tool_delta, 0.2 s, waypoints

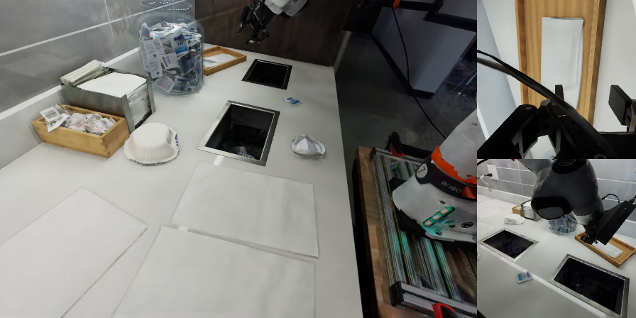R 48 266 1055, -50 78 37, 62 63 -47, 50. Camera 400, 6 67 74, 100 -9 0

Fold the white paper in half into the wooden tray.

R502497503501501500499
